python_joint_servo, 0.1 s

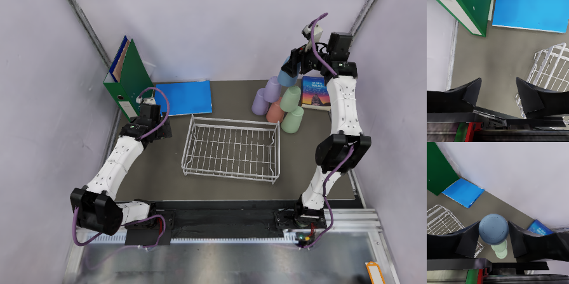R joints -7 109 120 -38 -39 -17, 524 -266 347, 76 55 -35, 58 -81 -1, 67. L joints -14 71 62 -41 -21 -19, 315 282 182, 65 21 -73, 25 -97 -7, 86. Camera -163 8 944, 49 4 -87, 0 -100 -4
right.servo_j([-0.116, 1.907, 2.102, -0.656, -0.679, -0.304])
right.gripper.move(0.067)
left.servo_j([-0.240, 1.243, 1.079, -0.724, -0.371, -0.329])
left.gripper.move(0.086)

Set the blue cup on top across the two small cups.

right.servo_j([-0.114, 1.915, 2.118, -0.672, -0.674, -0.303])
right.gripper.move(0.040)
